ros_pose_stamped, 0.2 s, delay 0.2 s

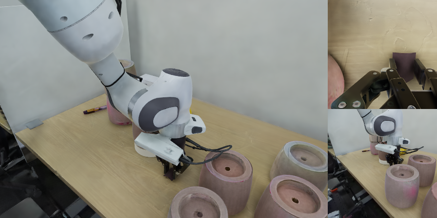R 479 -102 17, -5 0 -100, 0 100 0, 32. Camera 76 -368 556, 69 50 -52, 59 -81 0
pose: {position: {x: 0.4787, y: -0.1024, z: 0.0167}, orientation: {x: -0.001, y: -1.000, z: 0.000, w: 0.025}}
gripper: {position: 0.0315}

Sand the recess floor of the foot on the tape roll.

pose: {position: {x: 0.4784, y: -0.1023, z: 0.0165}, orientation: {x: 0.000, y: -1.000, z: 0.001, w: 0.026}}
gripper: {position: 0.0465}
